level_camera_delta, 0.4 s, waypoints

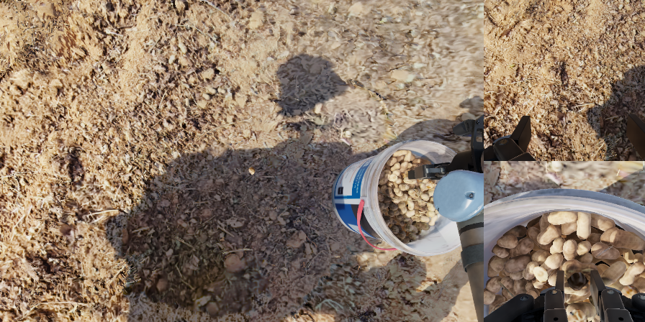R 520 655 65, -13 99 -1, 99 13 2, 26. L -330 406 -89, 0 89 46, 100 -2 3, 88. Camera 868, 14 98 14, 99 -14 0

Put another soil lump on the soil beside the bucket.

R500500500500500501484
